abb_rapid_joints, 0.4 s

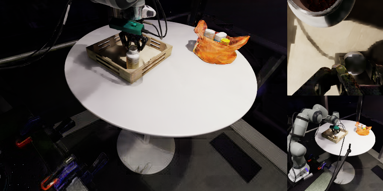R joints 8 43 1 -90 0 131 -9, 695 97 17, 0 0 -100, -31 95 -1, 39. Camera 229 -355 416, 53 42 -73, 66 -74 6
MoveAbsJ [7.6,43.3,0.7,-89.9,0.1,131.3,-8.8], vmax, fine, tool0;
g_MoveTo 39.2;

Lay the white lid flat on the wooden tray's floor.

MoveAbsJ [7.5,43.0,0.8,-90.5,0.0,131.4,-8.9], vmax, fine, tool0;
g_MoveTo 0.0;
